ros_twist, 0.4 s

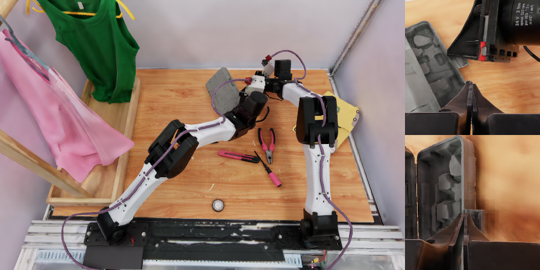R 588 -137 34, 50 72 -48, 23 -64 -73, 3. L 498 -147 92, 95 -18 -27, -19 -98 -2, 0. Camera -118 11 854, 51 3 -86, 2 -100 -2

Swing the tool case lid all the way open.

right_twist: {linear: {x: 0.000, y: 0.001, z: 0.000}, angular: {x: 0.01, y: -0.02, z: 0.02}}
right_gripper: {position: 0.003}
left_twist: {linear: {x: 0.000, y: -0.002, z: 0.000}, angular: {x: 0.00, y: 0.00, z: 0.00}}
left_gripper: {position: 0.000}
